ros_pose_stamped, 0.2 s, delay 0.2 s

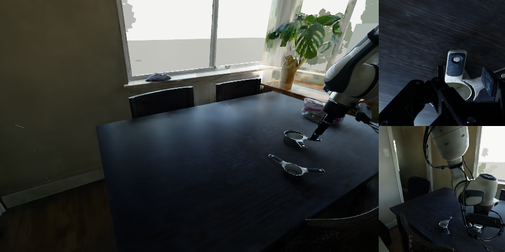R 555 -296 75, 23 9 -97, -35 94 1, 53. Camera 195 499 475, 79 -42 -46, -47 -88 0
pose: {position: {x: 0.5552, y: -0.2965, z: 0.0751}, orientation: {x: -0.175, y: 0.977, z: 0.026, w: 0.122}}
gripper: {position: 0.0532}

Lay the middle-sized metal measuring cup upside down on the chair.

pose: {position: {x: 0.5588, y: -0.3028, z: 0.0515}, orientation: {x: -0.179, y: 0.976, z: 0.024, w: 0.120}}
gripper: {position: 0.0530}
